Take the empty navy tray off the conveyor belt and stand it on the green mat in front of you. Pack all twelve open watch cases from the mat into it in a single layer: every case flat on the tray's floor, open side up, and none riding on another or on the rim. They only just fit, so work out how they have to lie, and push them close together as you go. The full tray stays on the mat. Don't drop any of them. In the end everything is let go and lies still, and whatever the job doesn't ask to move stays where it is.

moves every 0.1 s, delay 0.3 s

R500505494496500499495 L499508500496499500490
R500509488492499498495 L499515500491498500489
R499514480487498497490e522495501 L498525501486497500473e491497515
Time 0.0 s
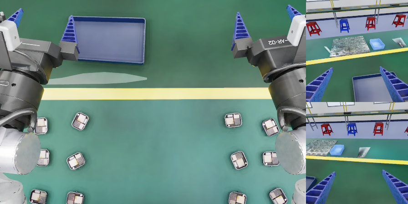C583 R554626314483527595598502517104e569621184 L443626310511527596599503488104e436622181

R500518474483498496492e529493504 L498531501483496500479e486494521
R498519471485497495482 L498529500484497501469
R497518472488498496486 L500522501487498500479
R498522470488499497492 L498520501488498500489e487493518
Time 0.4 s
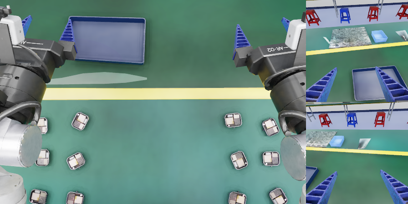C583 R554633306483546587598502518092e573620184 L441636310506545589600500493076e435621185

R499514481493499498500e516495496 L498513501493498501500e482493512
R499514480491498498489e519494499 L499514501493499501484
R499519473487497496489 L500519500490499500484
R498516476489498497494 L498517500490498500490
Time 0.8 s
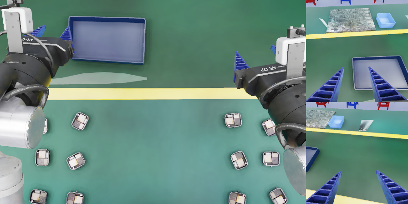C583 R554640295484559579598501520079e578619183 L441644310503558581600500496056e432619193

R498516477488498497490 L498516500490498500490e492491517
R498520472483498496491 L498519501489498500492e491490520
R498512482489499497495 L498513501493499501495
R499511484489498497494 L500512500493499501500
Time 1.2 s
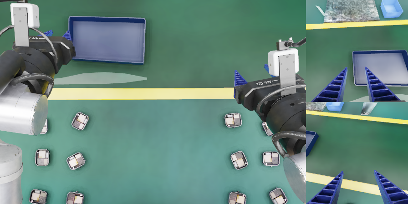C583 R554648285485573566597500522065e582617184 L441651310502569572600498499037e430616198

R500517477484498496495 L499516499491498501500
R500517478481498495500 L499516501491498500500
R499516479481497495500e509488530 L500516500491498500500e498491516
R500514482482500495500e509486531 L500514500492498500500e497491515
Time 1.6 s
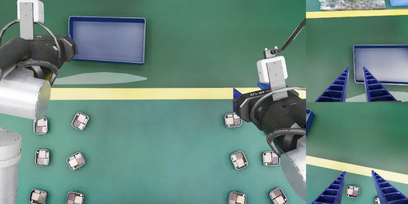C583 R553654276488586549597500525055e583616190 L440657310499577563600500501032e429613204

R502514482481503495500 L498512500493499501500
R499512484484504496500 L499512500494499500500
R499510486487505497500e512483523 L499510500494499500500
R502510487490503497500e514484517 L500506499497499500500
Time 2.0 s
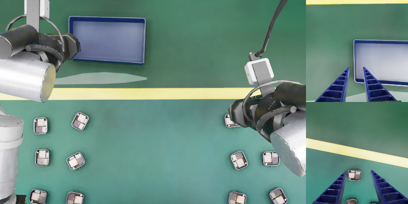C583 R553661266494597521597501523055e585611202 L440664310498585553600500504032e429610211

R503508491493502497500
R500505493495501499500
R500504494496501499500e508492507
R500505494496502499500e511489507 Le495497502
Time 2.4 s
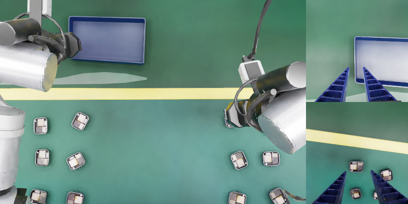C583 R553664262498600509598500519055e587607208 L439666309497587550600500505032e430608213

R502505494497501498500 Le495497502
R501505494497501499500 L498499501
R501505493496501499500
R500504494496501499500e509488509
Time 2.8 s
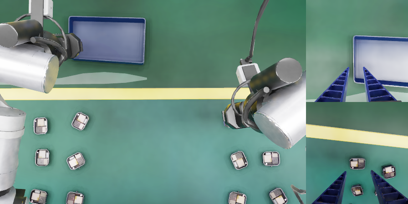C583 R553666259499600504599500517055e589604210 L439666309497587550600500505032e429608213

R499502497e510488508
R503500501
hold
hold
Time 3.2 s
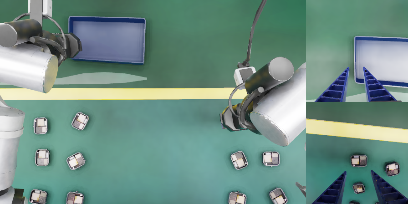C583 R553667258500600500599500516055e590603212 L440666309497586550600500505032e429608213

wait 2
L499505502
L497510504
L497513505
L499513505
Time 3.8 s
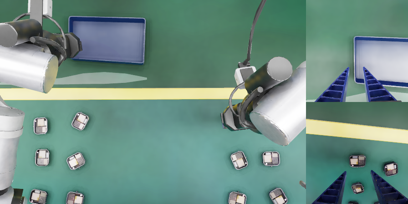C583 R553667258500600500599500516055e591602212 L439666310497586551600500505032e429608213

L501513505
L501512504
L501508503
L501506503
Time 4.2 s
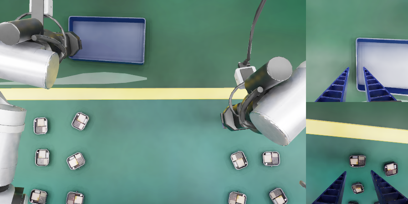C583 R553667258500600500599500516055e591602212 L438671313497586551600500505032e430607215

L502506503
L502507503
L502507502
L501506502
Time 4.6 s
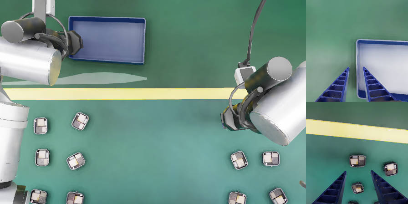C583 R553667258500600500599500516055e591602212 L438674314497586551600500506032e431606216

L501505501e498495505
L502502501499501500468e498496504
L499501500499501501468
L500500500500500500482
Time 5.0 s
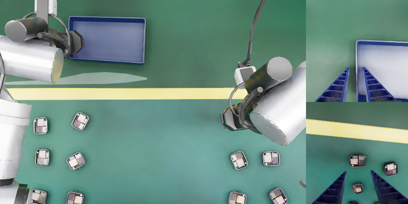C583 R553667258500600500599500516055e591602212 L439676315498586550600499505032e431605218

L500501499500500500494
L500501499500500500494
L500501499499500500494
hold
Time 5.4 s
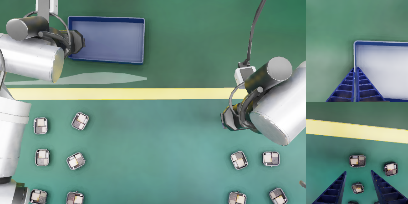C583 R553667258500600500599500516055e591602212 L438676315498587550600500505007e431605218

hold
hold
hold
L500493499
L500486499
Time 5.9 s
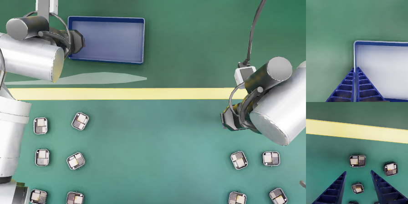C583 R553667258500600500599500516055e591602212 L438676315498587550600500505007e431605218

L503476497
L506470493
L512479483
L515488476
L518494471501499500494
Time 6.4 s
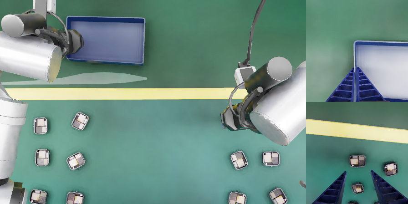C583 R553667258500600500599500516055e591602212 L440669312498588548600500505007e429606216

L520494472
L520496471
L520498470
L520498470
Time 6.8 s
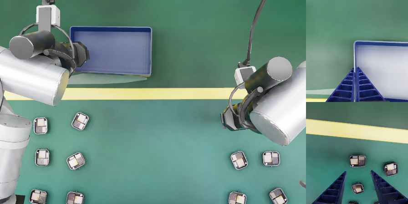C583 R553667258500600500599500516055e591602212 L446666299496587549600501507007e429612207

L520498470
L519498471501499499494
L520498471e497505483
L520498470e495504484
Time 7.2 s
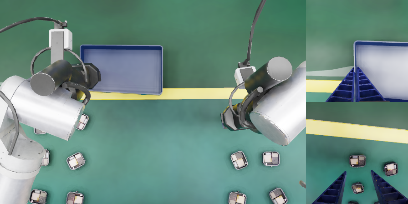C583 R553667258500600500599500516055e591602212 L453666288496587549600501507007e429616199

L516498474
L517498473
L519498471
L515499479500500500494
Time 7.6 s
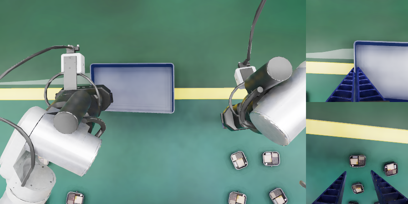C583 R553667258500600500599500516055e591602212 L460666275496587549600500508007e429619190

L514499481e497500495
L516498477e496500492
L516499474
L515500476501500499494
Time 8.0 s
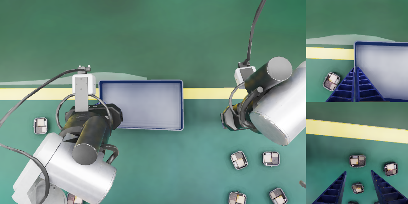C583 R553667258500600500599500516055e591602212 L466666267495587549600500509007e430620185

L514501479
L513502481
L511505484e500500495
L510507486500499500494e499500496
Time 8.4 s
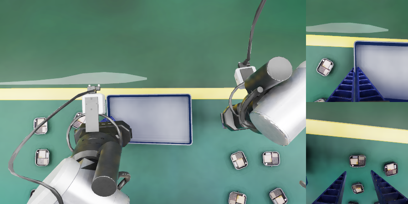C583 R553667258500600500599500516055e591602212 L471666257495587550600500509007e430621181

L505509492
L504511496
L502508499
L501507500
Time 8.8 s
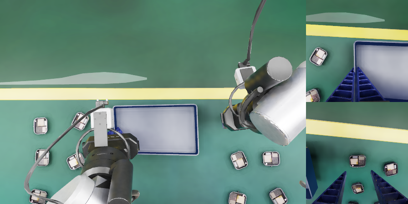C583 R553667258500600500599500516055e591602212 L474669251495587549599500510007e431621178

L501507501
L500507500
L500504500e494498503
L500504500e493498504
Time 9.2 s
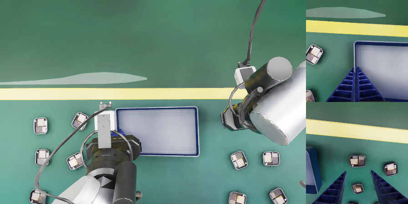C583 R553667258500600500599500516055e591602212 L475673251495587549599500510007e431621177

L500505502
L501505501
L500503501
hold
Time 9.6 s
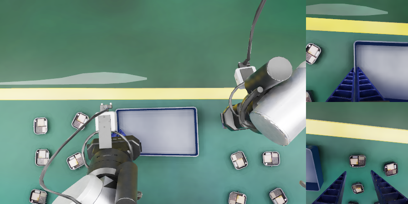C583 R553667258500600500599500516055e591602212 L475675251495587549599500510007e430621178

hold
hold
R500504501 L500500501500501500518
R500508502 L500499501500501500518
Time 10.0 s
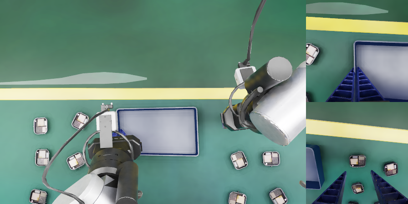C583 R553667258500600500599500516055e591602212 L475676251495587550599500510007e429621178

R499512502 L500499501500500500514
R497513501e507491506
R498511501e509488508
R502508502
R500508500
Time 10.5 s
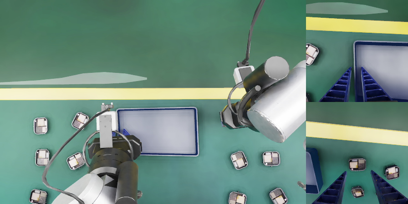C583 R552671258499600500599501515055e591601213 L475676251495587549600500510024e429621178

R500508499
R499506498e505494503 Le496499503
R499505498e506492504 Le495498504
R502504501
